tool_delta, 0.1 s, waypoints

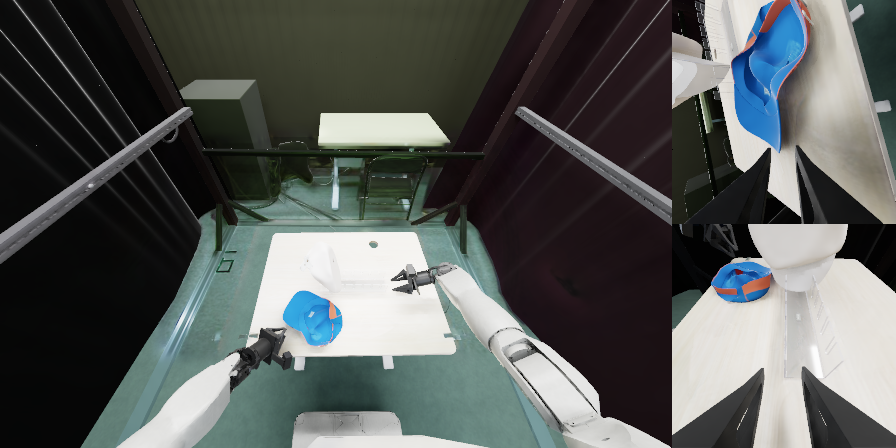R 250 839 420, -89 46 -1, -1 0 100, 39. L -192 851 233, 43 65 63, -23 75 -62, 25. Base. Camera 913, 0 74 68, 100 0 0

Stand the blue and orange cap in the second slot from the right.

R501500501501500500501 L508496541501501499499 B499499500
